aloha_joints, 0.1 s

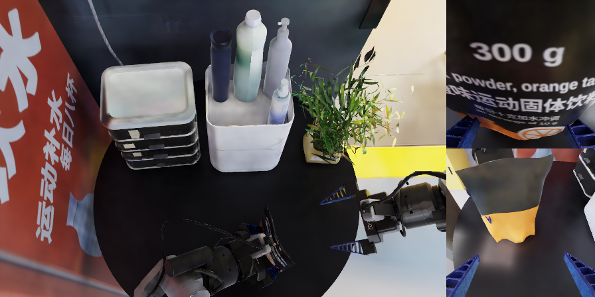R joints -53 -71 73 -61 24 -78 -33, 336 -240 169, -12 86 -49, 99 14 0, 103. L joints -5 14 -38 -110 37 44 124, 292 -116 104, 36 -80 -49, -91 -41 0, 87. Camera 154 7 1059, 39 1 -92, 1 -100 0
[-0.081, 0.251, -0.655, -1.912, 0.638, 0.766, 2.173, 0.85, -0.932, -1.232, 1.280, -1.063, 0.424, -1.355, -0.569, 1.00]

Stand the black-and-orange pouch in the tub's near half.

[-0.098, 0.270, -0.662, -1.978, 0.607, 0.799, 2.092, 0.45, -0.932, -1.232, 1.280, -1.063, 0.424, -1.355, -0.569, 1.00]
